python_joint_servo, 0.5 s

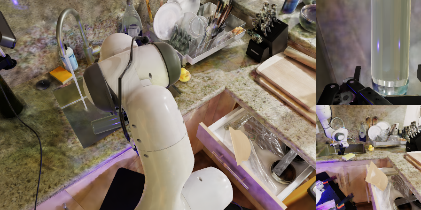R joints 47 34 -6 -118 32 148 62, 413 397 78, -15 16 -98, 76 65 -1, 85. Camera -158 12 1023, 58 19 -79, 31 -95 0
arm.servo_j([0.824, 0.602, -0.099, -2.057, 0.562, 2.591, 1.090])
arm.gripper.move(0.085)

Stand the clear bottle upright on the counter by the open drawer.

arm.servo_j([0.832, 0.735, -0.058, -1.985, 0.593, 2.677, 1.101])
